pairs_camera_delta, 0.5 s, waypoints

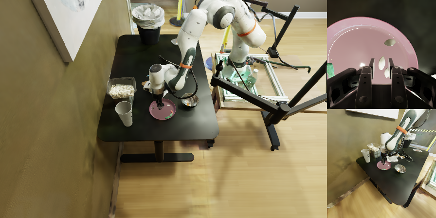R -30 -16 1287, 4 62 78, -41 -71 58, 29. Camera 1037, 0 -60 -80

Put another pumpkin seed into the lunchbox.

position x=-3 y=+1 z=+1 rotation rx=-0.1 ry=-0.9 rz=+0.3 grip=-1
